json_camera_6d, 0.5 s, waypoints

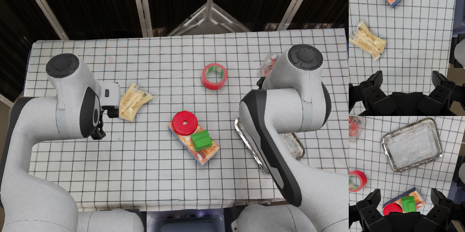R 268 -18 929, 2 31 95, 17 94 -31, 85. L -218 14 939, 4 36 93, 4 93 -37, 85. Camera 1180, -2 -32 -95
{"right": {"position": [0.268, -0.018, 0.929], "rotation": [0.986, -0.164, 0.037, 0.167, 0.937, -0.308], "gripper": 0.085}, "left": {"position": [-0.218, 0.014, 0.939], "rotation": [0.998, -0.054, -0.018, 0.044, 0.929, -0.366], "gripper": 0.085}}

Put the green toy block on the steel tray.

{"right": {"position": [0.197, 0.004, 0.982], "rotation": [0.685, -0.660, 0.309, 0.728, 0.627, -0.276], "gripper": 0.085}, "left": {"position": [-0.218, 0.014, 0.939], "rotation": [0.998, -0.054, -0.018, 0.044, 0.929, -0.366], "gripper": 0.085}}
